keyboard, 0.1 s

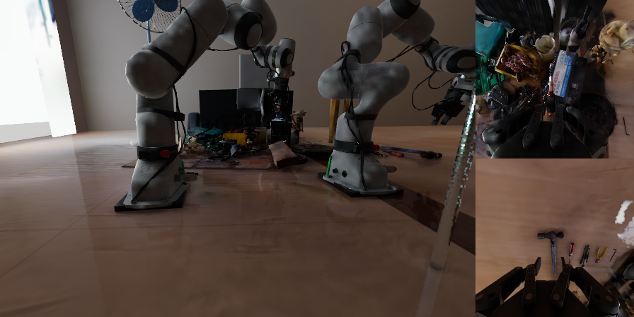R 996 67 1029, -5 94 33, -99 -1 -13, 50. L 234 -8 1251, -6 94 33, 99 2 11, 23. Camera 245, 0 23 97, 100 0 0

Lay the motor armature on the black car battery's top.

R> x1 L> d3 f3 w1 x22
